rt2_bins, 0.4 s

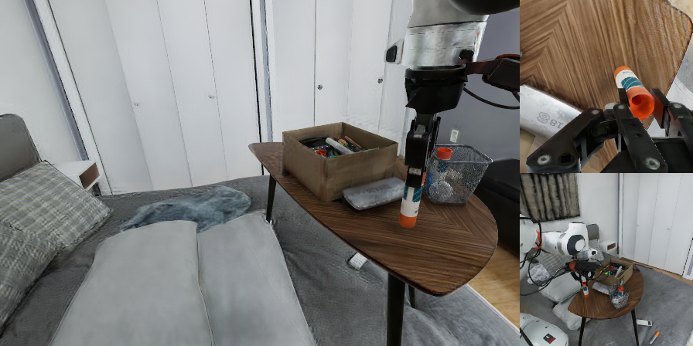R 342 108 126, -3 0 -100, -58 81 2, 28. Camera 34 463 335, 87 -25 -42, -31 -95 -6

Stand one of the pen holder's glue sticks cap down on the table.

0 128 128 118 128 128 129 254
